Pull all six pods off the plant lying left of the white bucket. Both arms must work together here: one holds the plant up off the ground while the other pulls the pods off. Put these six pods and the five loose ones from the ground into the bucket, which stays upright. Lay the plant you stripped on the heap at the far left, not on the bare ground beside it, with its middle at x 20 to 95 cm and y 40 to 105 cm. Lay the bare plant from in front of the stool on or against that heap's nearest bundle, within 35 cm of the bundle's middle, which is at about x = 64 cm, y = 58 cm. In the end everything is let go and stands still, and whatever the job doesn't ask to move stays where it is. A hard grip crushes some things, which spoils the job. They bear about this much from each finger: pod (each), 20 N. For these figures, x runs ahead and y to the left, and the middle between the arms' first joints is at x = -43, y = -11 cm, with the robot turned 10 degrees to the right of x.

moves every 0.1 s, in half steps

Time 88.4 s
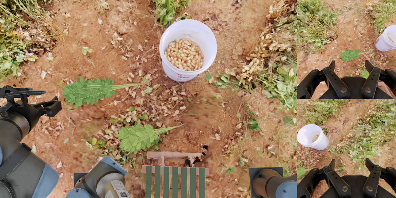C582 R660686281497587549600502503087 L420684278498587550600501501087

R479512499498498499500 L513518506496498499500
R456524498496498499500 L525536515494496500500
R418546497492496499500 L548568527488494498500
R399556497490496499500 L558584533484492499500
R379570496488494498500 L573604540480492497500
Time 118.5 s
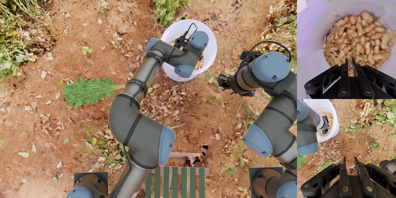C582 R580717289500600500590500456026 L558804343500600499559501581014

L500498500500500500512
L500494500500500500512
L500468500500500500511
L500442500
L499398502
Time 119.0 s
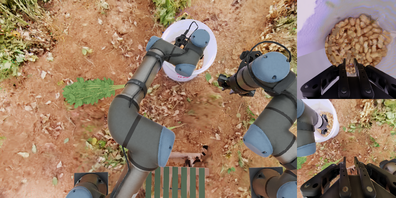C582 R580717289500600500590500456026 L558798343500600499559501581026

L499374502
L500350500
L500344500
L498340499
L496340499
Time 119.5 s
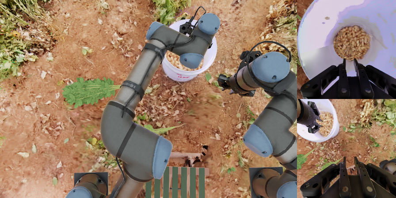C582 R580717289500600500590500456026 L558765343500600499559501581026

L474352478502496501500
L452362462501494503500
L413406434504484508500
L393444418505478510500
L376486404505474510500
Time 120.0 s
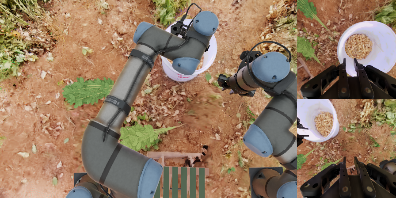C582 R580717289500600500590500456026 L542743330495600501550502587026

L378500407505476510500
L378518405505478510500
L381522404505478510500
L386534401504482508500
L388544402502484505500
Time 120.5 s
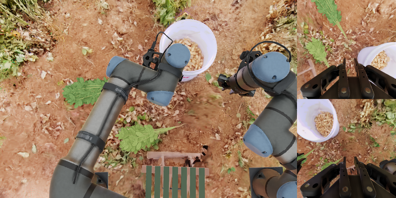C582 R580717289500600500590500456026 L515748308488599502535502594026

L396558403503490503500
L398564403503492503500
L404572403501494503500
L406576406501492504500
L408578405501492504500
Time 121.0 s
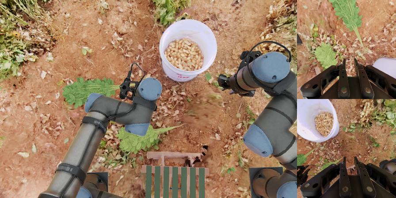C582 R580717289500600500590500456026 L493765285485599503528502596026

L408578405501492503500
L408580405501494503500
L408580405501494503500
L408580405502494505500
L408580405501492503500
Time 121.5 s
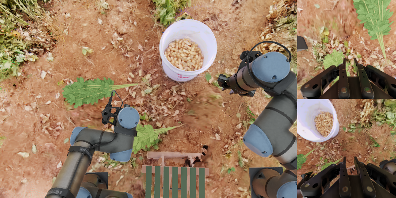C582 R580717289500600500590500456026 L472783263482598503523501597026

L415588416501494503500
L421594424501494503500
L439600449
L453602465
L471588486
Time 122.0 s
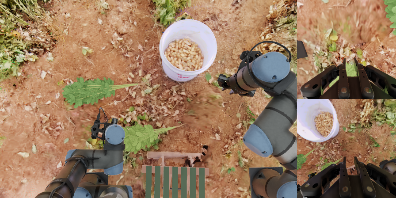C582 R580717289500600500590500456026 L457805251481598503520500598026

L480572491
L490538499
L495516496
hold
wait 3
L496518501497500497500
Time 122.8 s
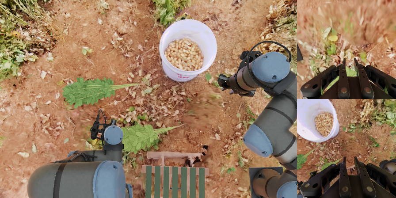C582 R580717289500600500590500456026 L455812250481598503520501598026

L491538501496498494500
L489546502496498494500
L491540501495498496500
L493530502
L495524502
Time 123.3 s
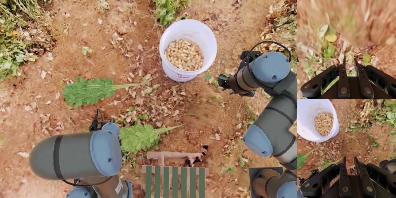C582 R580717289500600500590500456026 L453821250484599499519504598026

L496520501
L496520501
L497514501
L499506502
hold
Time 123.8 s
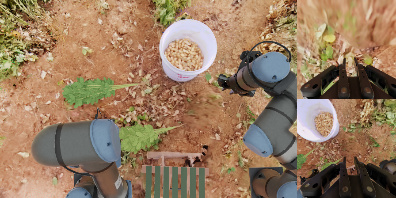C582 R580717289500600500590500456026 L452824250484599499519504598026

hold
hold
L500500500502500501486
L500500500500502500486
L501500498500500500487
hold
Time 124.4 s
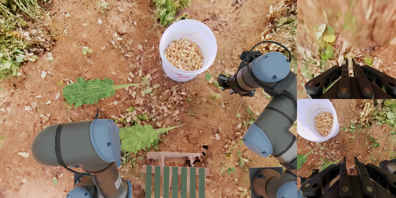C582 R580717289500600500590500456026 L452824250484599499519504598012

L504476501
L508450501
L510434501
L509438499
L504464499
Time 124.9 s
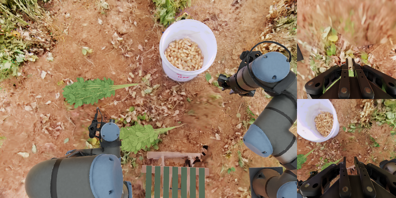C582 R580717289500600500590500456026 L454813250484599499519504598012

L502484501
hold
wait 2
L507472505
L513444506
L535408527
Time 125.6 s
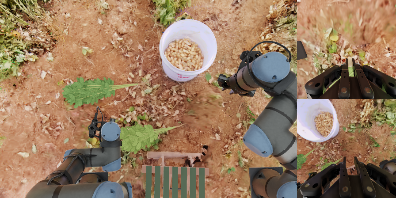C582 R580717289500600500590500456026 L455808251484599499519504598012

L551394543501500498500
L573392570
L584402582501500496500
L593410591501500496500
L593410591500500494500
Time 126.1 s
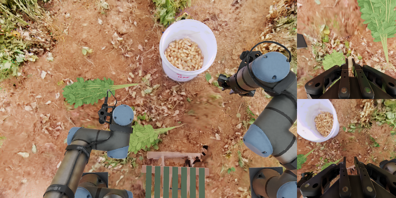C582 R580717289500600500590500456026 L473783268486599500519503598012

L593412591
L593414593
L593414593501500498500
L591414591499500496500
L591414591
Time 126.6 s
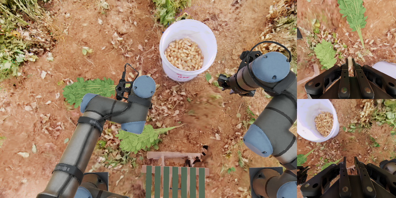C582 R580717289500600500590500456026 L494762290489599500519502598012

L593416593499500496500
L595424598
L596432601499500496500
L601446607499500496500
L602456609500500494500
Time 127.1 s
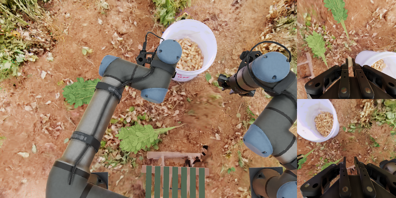C582 R580717289500600500590500456026 L517746313493600500519501598012

L603470612500500494500
L604478614500500494500
L604488616
L603490618499500496500
L602510616498500493500
